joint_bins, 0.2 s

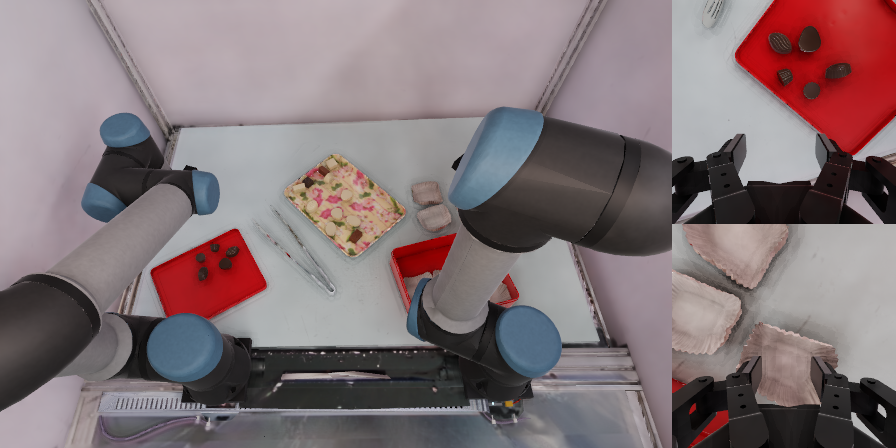R joints -204 -87 141 -149 -87 -65, 402 -326 53, 10 2 -99, 64 -76 5, 44. L joints -186 -105 136 -121 -90 104, 334 408 144, -1 1 -100, -94 34 1, 59. Camera -189 2 960, 51 3 -86, -1 -100 -4

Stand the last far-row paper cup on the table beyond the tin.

128 128 128 127 128 128 131 128 128 128 128 128 128 179
